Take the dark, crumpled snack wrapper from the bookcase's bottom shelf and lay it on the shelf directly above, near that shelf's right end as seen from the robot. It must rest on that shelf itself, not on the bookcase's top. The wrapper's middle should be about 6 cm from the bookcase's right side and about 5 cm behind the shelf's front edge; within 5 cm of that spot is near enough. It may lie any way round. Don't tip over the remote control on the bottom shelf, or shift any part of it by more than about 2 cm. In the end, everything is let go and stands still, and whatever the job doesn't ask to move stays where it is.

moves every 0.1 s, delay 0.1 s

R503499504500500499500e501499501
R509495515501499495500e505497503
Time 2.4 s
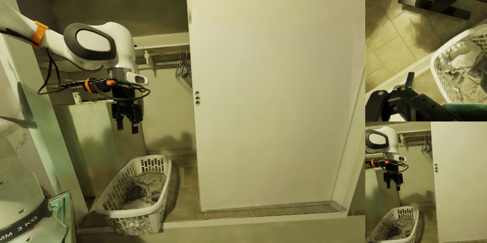C514 R446535351492599494416496554086e358446283

R519488534503498490500e511495506
R528480557504496484500e518491511
R532470582507495479500e525488516
R530461607510493475500e531486523
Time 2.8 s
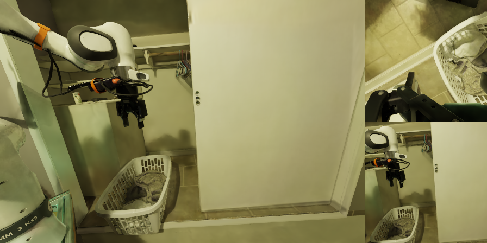C514 R451532362502600499414502551086e360445285

R520453630514491474500e534484529
R512465597510493482500e527488525
R498460610514491483500e527488529
R481452628520488483500e527489533
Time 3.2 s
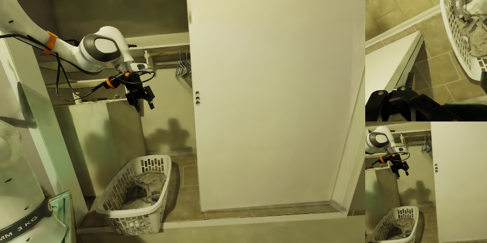C514 R455519398527595516412517544086e368442291

R482460602516491487500e521492527
R457454618520488489500e522492532
R433446630526485490500e521493537
R445457601520488493500e516495530
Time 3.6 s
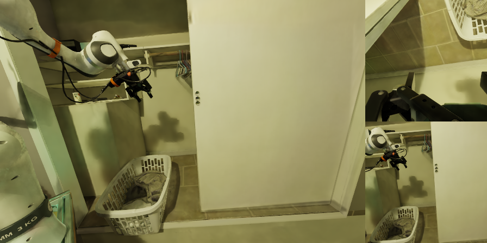C514 R443504434536583542409521536086e373440298

R420453606523485496500e515496535
R399447607526482499500e514497538
R420457581520486500500e511498531
R401456577521484503500e510499533
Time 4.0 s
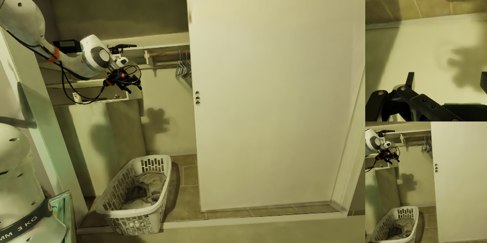C514 R414490464528569567404516523086e377439306

R391453570522482506500e508500534
R417463552517486505500e506500527
R410464545516486506500e504501528
R414464537516486507500e503502527
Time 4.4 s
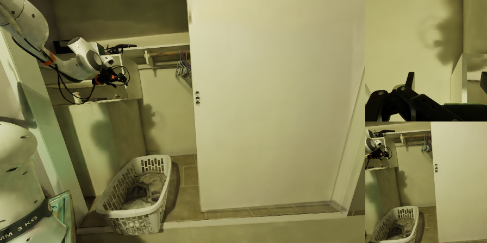C514 R384479480512556582401507509086e378438313

R417465532515487508500e502502525
R436475523510490506500e502502521
R465484516506494504500e502502515
R487490511503498502500
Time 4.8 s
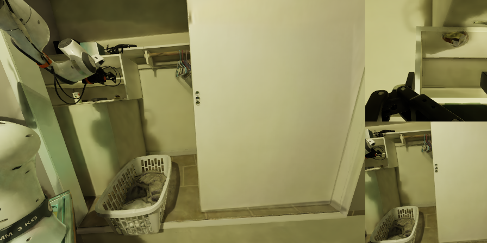C514 R362472486498546589400500497086e378439318

R498493508
R500495506
R500495505
R500495505
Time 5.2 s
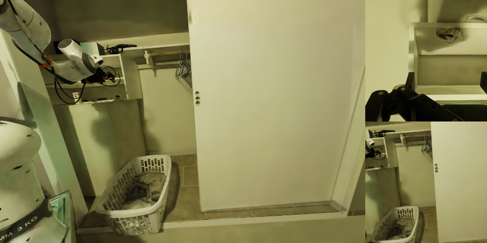C514 R361471487497545589400500497086e378439319

R500496504
R501498503
R501499502
hold
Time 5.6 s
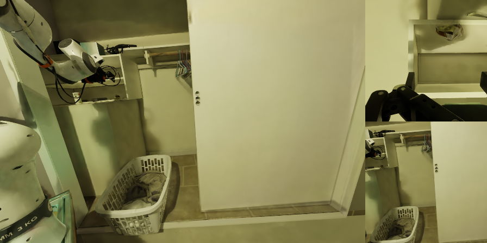C514 R361470488497544590400499497086e379439320

hold
hold
hold
hold
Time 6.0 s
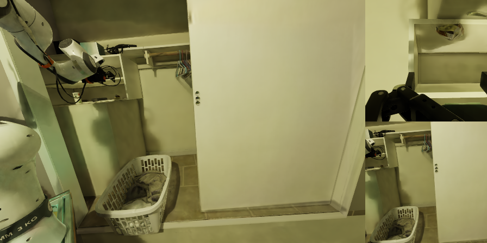C514 R361470488497544590400499497086e379439320

hold
R497511510499497499500
R494521520498495499500
R492526526497493499500
R489531534496492499500
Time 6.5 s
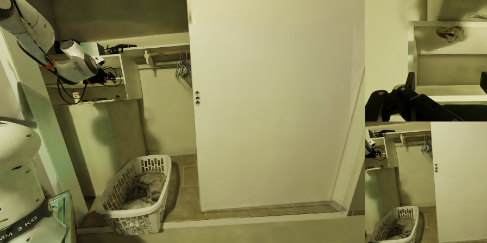C514 R361473490496545589400500496086e379439323

R487532538496491500500
R487528536496491499500
R487528538496491499500
R485528539496491499500
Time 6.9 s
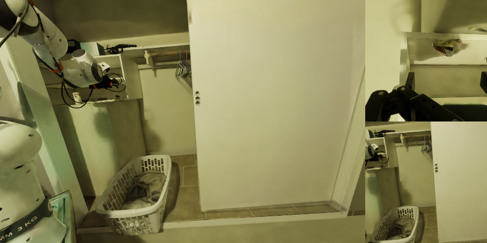C514 R359482499490549587401500489086e381442333

R485527536496491499500
R485528538496491499500
R486528538495491499500
R488526536495492499500
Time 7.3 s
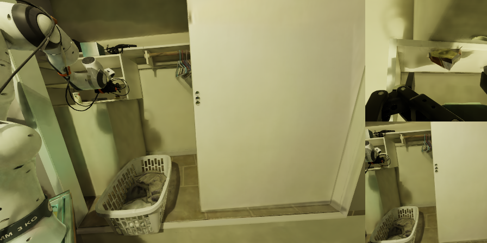C514 R356491510484552584402500481086e383447346

R490518527496494500500
R491515524497495500500
R490513520497496500500
R490512517498497499500
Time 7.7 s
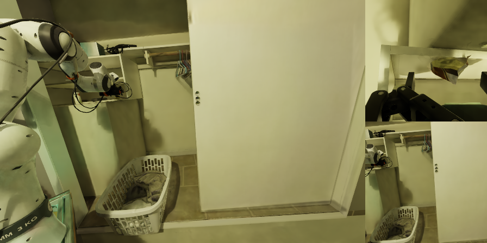C514 R355496518481553583402499478086e385452354

R489512515498497499500
R488511513498497498500
R489511511498497497500
R490510510498498497500
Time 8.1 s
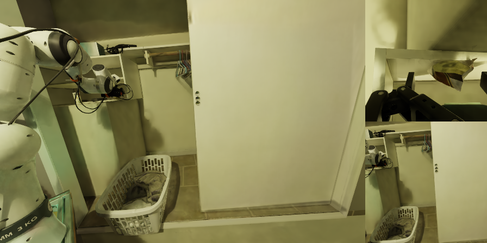C514 R354498521480553583403497478086e385454358

R491510510498498497500
R492510510498498497500
R492509508498498497500
R493508505498498497500
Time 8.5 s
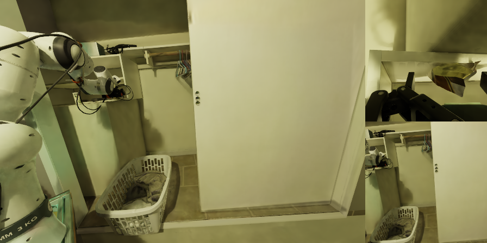C514 R353500524479553583403497477086e385457361

R493506503498498497500
R493505501498498497500
R493504500498498497500
R493505499498498496500
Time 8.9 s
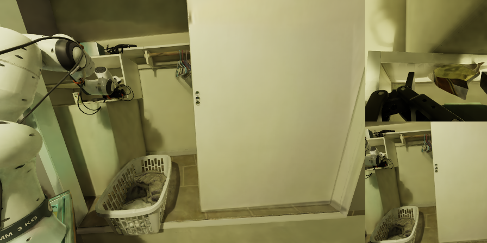C514 R353500525479553582403497477086e385457362

R494504499498498497500
R496503500
hold
hold
